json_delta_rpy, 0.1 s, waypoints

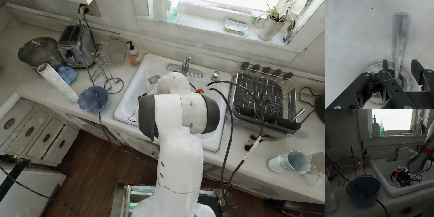R 567 67 -140, -2 -10 -99, 95 31 -5, 40. Camera 97 35 815, 45 2 -89, 4 -100 0

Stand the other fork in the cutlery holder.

{"arm": {"position": {"x": 3.1, "y": -1.6, "z": -20.7}, "rotation": {"roll": -0.3, "pitch": 0.1, "yaw": 0.4}, "grip": 0.45}}
